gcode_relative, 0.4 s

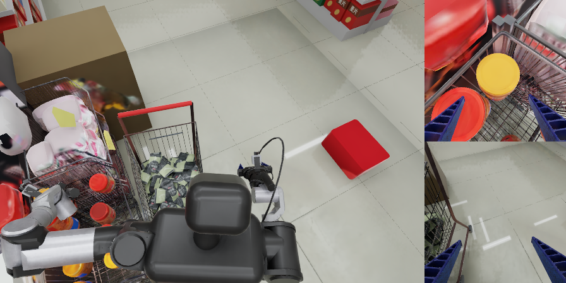R 442 -210 237, 80 14 -58, 18 -98 0, 103. L 198 721 284, 23 66 -71, 95 -33 0, 97. Camera -95 -5 1421, 49 0 -87, 4 -100 2

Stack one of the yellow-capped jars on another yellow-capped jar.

T2 G91 G1 X6.7 Y4.6 Z-2.6 A0.0 B0.0 C0.1 S97.3
